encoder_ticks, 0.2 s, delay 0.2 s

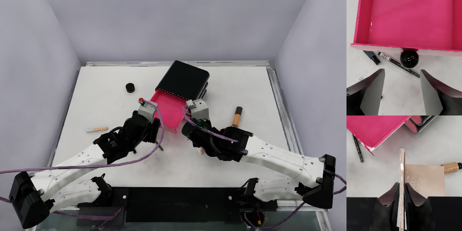R joints 66 71 67 -48 36 32, 197 -69 233, 75 23 -62, 33 -94 5, 5. L joints -49 60 43 -20 -21 -15, 245 108 181, 77 -32 -54, -38 -92 0, 54. Camera -163 1 959, 51 2 -86, 1 -100 -2
2797,2850,2814,1498,2453,2411,5,1491,2730,2540,1822,1810,1873,54

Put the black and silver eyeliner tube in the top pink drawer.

2777,2919,3035,1404,2330,2243,0,1492,2737,2592,1645,1727,1695,54
